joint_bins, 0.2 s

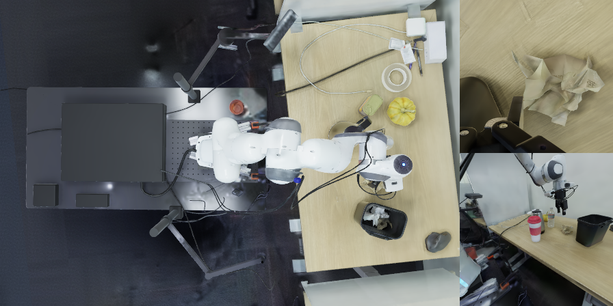R joints 3 22 -9 -107 -4 133 30, 642 -92 166, 4 -12 -99, 56 83 -8, 88. Camera 54 -12 1997, -2 0 -100, 100 1 -2

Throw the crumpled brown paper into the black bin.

126 139 126 139 129 129 136 255
